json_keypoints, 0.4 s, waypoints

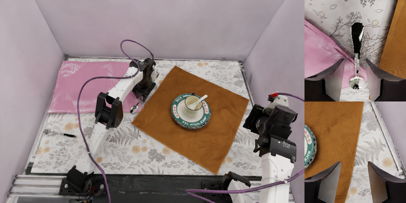R 241 -398 201, 75 -29 -59, -36 -93 0, 49. L 459 82 15, 13 -7 -99, -49 -87 0, 38. Camera -96 28 878, 52 -1 -85, 2 -100 2
{"right": {"points": [150.3, -363.5, 271.5, 253.2, -366.3, 200.9, 228.3, -430.4, 200.7]}, "left": {"points": [443.0, 89.9, 133.7, 444.3, 56.3, 14.9, 472.8, 107.1, 15.1]}}

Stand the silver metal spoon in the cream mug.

{"right": {"points": [150.6, -363.4, 271.0, 253.7, -365.6, 200.5, 228.4, -430.3, 199.8]}, "left": {"points": [442.9, 90.0, 136.4, 453.7, 72.9, 17.7, 463.5, 90.3, 17.8]}}
